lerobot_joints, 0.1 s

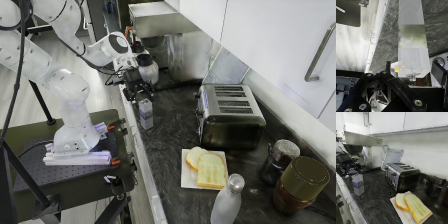R joints 35 -32 -13 -169 -58 113 131, 311 -43 139, 20 -69 -70, 95 30 -3, 72. Camera 178 -796 737, 23 72 -65, 95 -31 0
{"j1.pos": 34.9, "j2.pos": -32.1, "j3.pos": -13.1, "j4.pos": -169.4, "j5.pos": -58.4, "j6.pos": 113.1, "j7.pos": 131.4, "grip.pos": 81}

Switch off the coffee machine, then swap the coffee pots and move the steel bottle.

{"j1.pos": 34.7, "j2.pos": -32.5, "j3.pos": -13.5, "j4.pos": -170.5, "j5.pos": -59.4, "j6.pos": 115.1, "j7.pos": 132.5, "grip.pos": 81}
